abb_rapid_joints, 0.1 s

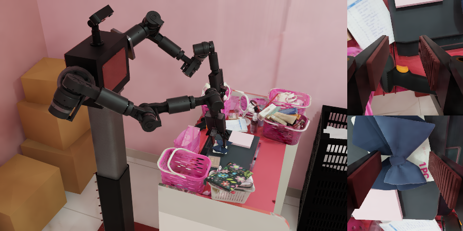R joints -26 102 94 -39 13 81 129, 556 72 75, 12 23 -97, -99 13 -9, 55. L joints 32 77 -65 -93 -42 116 -54, 510 249 179, 21 -4 -98, -16 -99 1, 35. Camera 869 -1471 1321, -29 77 -56, 94 35 0
T_ROB_R: MoveAbsJ [-26.0,101.5,94.0,-38.8,13.2,81.4,128.8], vmax, fine, tool0;
T_ROB_R: g_MoveTo 55.4;
T_ROB_L: MoveAbsJ [31.6,77.3,-65.1,-92.8,-41.6,116.1,-53.5], vmax, fine, tool0;
T_ROB_L: g_MoveTo 35.3;

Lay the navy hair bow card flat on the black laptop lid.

T_ROB_R: MoveAbsJ [-25.3,101.6,93.1,-33.2,14.3,76.7,128.0], vmax, fine, tool0;
T_ROB_R: g_MoveTo 50.1;
T_ROB_L: g_MoveTo 36.5;
